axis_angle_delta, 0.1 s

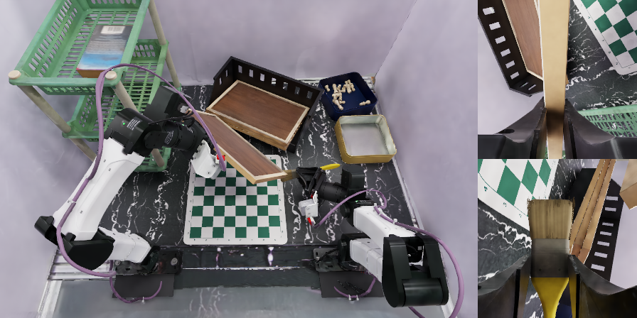R 250 -176 89, 42 84 -35, 31 23 92, 37. L 250 104 320, 29 -59 -76, -54 56 -63, 14. Camera -183 15 948, 50 1 -86, -1 -100 -2

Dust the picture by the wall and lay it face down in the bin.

right position: 0.0 0.1 -0.1; rotation: -0.55 -0.61 0.57 0.7; gripper: 0.0
left position: 1.7 -0.4 4.8; rotation: -0.56 -0.79 0.24 9.3; gripper: 0.0
